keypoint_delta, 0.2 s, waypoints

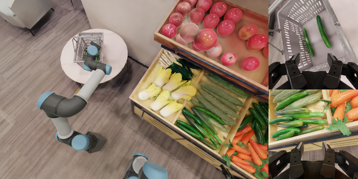R 552 914 -163, 2 74 67, 70 47 -54, 42. L -406 1025 772, -34 79 51, 82 52 -26, 62. Camera 1298, 0 93 37, 100 0 0

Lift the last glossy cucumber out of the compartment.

R500500500503502498497498502 L507486489500499500503497504
